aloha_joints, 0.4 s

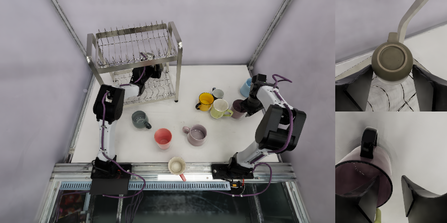R joints -16 96 68 -49 16 45, 306 -420 77, 14 -33 -93, -90 -44 2, 37. L joints -17 132 86 40 11 -1, 609 89 133, 88 -47 -9, -47 -88 2, 63. Camera -125 2 848, 50 2 -87, 0 -100 -2
[-0.292, 2.300, 1.495, 0.706, 0.194, -0.014, 0.70, -0.285, 1.679, 1.185, -0.850, 0.283, 0.783, 0.41]

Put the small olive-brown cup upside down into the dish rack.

[-0.293, 2.340, 1.669, 0.338, 0.201, 0.045, 0.25, -0.285, 1.679, 1.185, -0.850, 0.283, 0.783, 0.42]
